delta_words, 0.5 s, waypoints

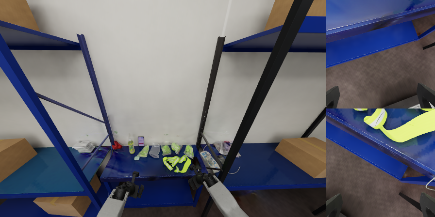R 253 856 446, -28 82 49, 85 -3 53, 89. L -192 842 378, 26 82 51, 95 -12 -29, 89. Base. Camera 1008, 0 42 91, 100 0 0

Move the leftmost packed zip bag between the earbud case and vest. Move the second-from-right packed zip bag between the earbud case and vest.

R right 0 tipaway 0 L right 0 tipaway 0 open 1 B524503501
